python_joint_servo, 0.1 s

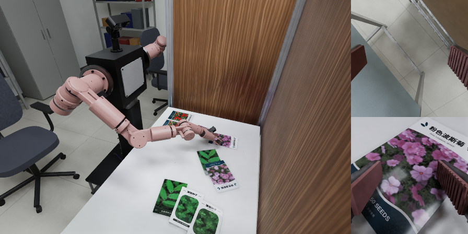R joints -43 90 53 -49 40 31 -9, 582 30 18, 56 57 -60, 71 -70 0, 61. L joints -142 -36 87 -131 -94 135 -26, 358 502 325, 30 -2 -95, -66 -73 -19, 81. Camera 620 -878 775, -28 78 -56, 94 34 0
right.servo_j([-0.751, 1.578, 0.926, -0.856, 0.699, 0.541, -0.162])
right.gripper.move(0.061)
left.servo_j([-2.476, -0.635, 1.519, -2.278, -1.637, 2.355, -0.453])
left.gripper.move(0.081)

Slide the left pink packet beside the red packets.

right.servo_j([-0.751, 1.469, 0.860, -0.962, 0.949, 0.662, -0.363])
